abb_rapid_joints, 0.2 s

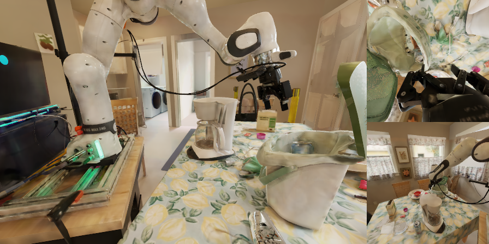R joints 12 27 -22 -104 6 144 -10, 700 -115 283, 23 -13 -96, 1 99 -13, 85. Camera 268 -629 407, 12 96 -27, 99 -14 -4
MoveAbsJ [12.2,26.7,-22.4,-104.2,5.9,144.1,-10.1], vmax, fine, tool0;
g_MoveTo 84.7;

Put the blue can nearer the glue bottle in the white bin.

MoveAbsJ [17.5,22.6,-24.4,-108.5,2.6,143.2,-1.4], vmax, fine, tool0;
g_MoveTo 85.0;
